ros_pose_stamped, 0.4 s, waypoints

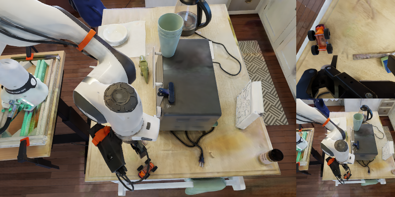R 504 -329 143, -2 -4 -100, -51 86 -2, 83. Camera 562 -500 832, 1 45 -89, 100 -8 -2
pose: {position: {x: 0.5036, y: -0.3293, z: 0.1428}, orientation: {x: 0.267, y: -0.964, z: 0.016, w: 0.015}}
gripper: {position: 0.0828}

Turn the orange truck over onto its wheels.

pose: {position: {x: 0.5637, y: -0.3969, z: 0.0778}, orientation: {x: 0.321, y: -0.947, z: 0.001, w: 0.003}}
gripper: {position: 0.0824}
